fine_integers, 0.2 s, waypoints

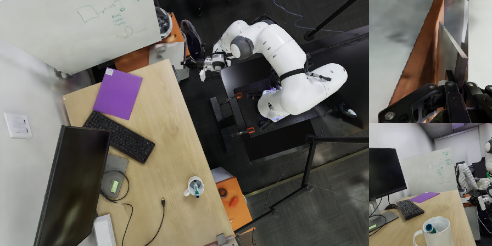R 362 -504 -153, 89 -42 -19, 18 -8 98, 7. Camera 519 29 1126, -3 -8 -100, -95 31 0
36201,-50418,-15344,15550,9861,8123,727

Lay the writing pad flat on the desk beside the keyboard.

33526,-50816,-14441,15399,9822,8240,3
